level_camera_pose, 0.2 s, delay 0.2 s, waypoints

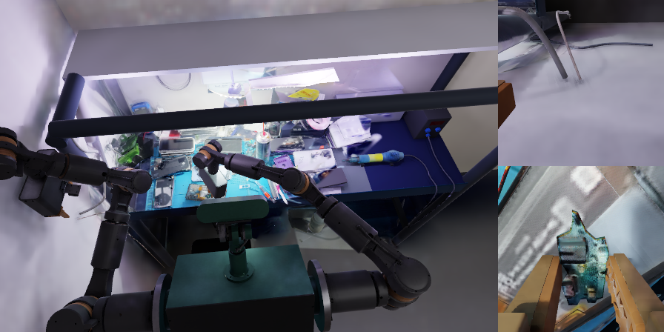R -174 1089 562, -16 98 -10, 55 0 -84, 18. L -515 756 367, -2 100 -2, 7 -2 -100, 72. Camera 1111, -2 85 53, 100 2 0
R457772391484598490555500416018 L371689342498600498507498400072

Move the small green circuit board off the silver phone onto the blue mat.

R458768391484598490555500416014 L371689342498600497507498400072
